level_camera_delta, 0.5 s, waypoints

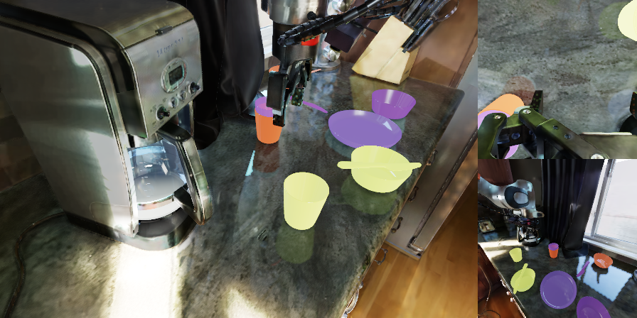R 98 277 500, 4 100 -2, -49 0 -87, 88. Camera 428, 1 61 79, 100 -1 0

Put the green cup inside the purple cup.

R521522376502478503501
